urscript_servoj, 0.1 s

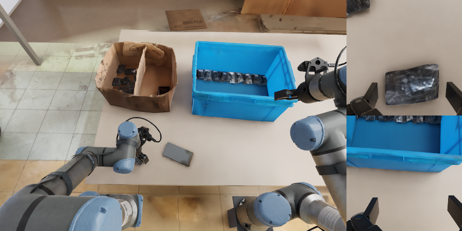R joints -73 -54 -112 -78 83 14, 369 -411 417, 46 1 -89, 1 -100 0, 88. L joints -91 -79 -151 -40 90 35, 269 212 20, 0 0 -100, -61 -80 0, 87. Camera -99 43 1022, 53 -2 -85, 0 -100 2
servoj([-1.2751, -0.9425, -1.9500, -1.3546, 1.4453, 0.2400]) # right
rq_move(0) # right
servoj([-1.5948, -1.3830, -2.6314, -0.6927, 1.5735, 0.6156]) # left
rq_move(1) # left

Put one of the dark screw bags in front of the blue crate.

servoj([-1.5996, -1.4176, -2.6427, -0.6473, 1.5746, 0.6567]) # left
